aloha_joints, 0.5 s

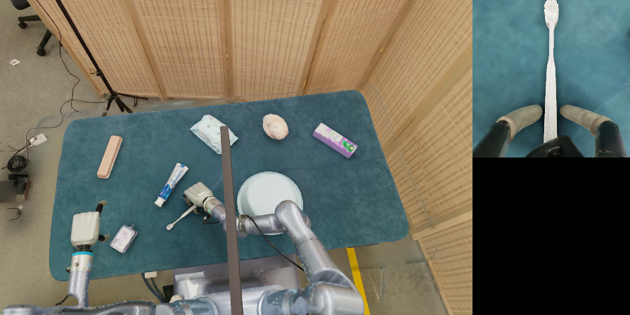R joints 80 -120 27 -59 -14 37 -56, 387 148 8, -23 27 -93, 80 60 -3, 21, tips 6 100 113, -5 119 143, -13 81 90, -30 76 87, -48 78 84. L joints -5 -63 -2 -93 83 81 8, 324 427 170, 41 -30 -86, 90 -2 44, 100, tips 8 64 139, 21 153 141, 29 76 97, 41 77 77, 57 76 69. Camera 19 -9 1231, 42 -3 -91, -9 -100 -1
[-0.096, -1.096, -0.039, -1.629, 1.440, 1.417, 0.148, 1.00, 0.008, 0.064, 0.139, 0.021, 0.153, 0.141, 0.029, 0.076, 0.097, 0.041, 0.077, 0.077, 0.057, 0.076, 0.069, 1.404, -2.095, 0.464, -1.021, -0.249, 0.642, -0.977, 0.19, 0.006, 0.100, 0.113, -0.005, 0.119, 0.143, -0.013, 0.081, 0.090, -0.030, 0.076, 0.087, -0.048, 0.078, 0.084]

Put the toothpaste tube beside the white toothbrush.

[-0.096, -1.096, -0.039, -1.629, 1.440, 1.417, 0.148, 1.00, 0.008, 0.064, 0.140, 0.021, 0.153, 0.141, 0.029, 0.076, 0.097, 0.041, 0.077, 0.077, 0.057, 0.076, 0.069, 1.472, -1.910, 0.457, -1.277, -0.069, 0.764, -1.038, 0.26, 0.006, 0.100, 0.113, -0.005, 0.119, 0.143, -0.013, 0.081, 0.090, -0.030, 0.076, 0.087, -0.048, 0.078, 0.084]
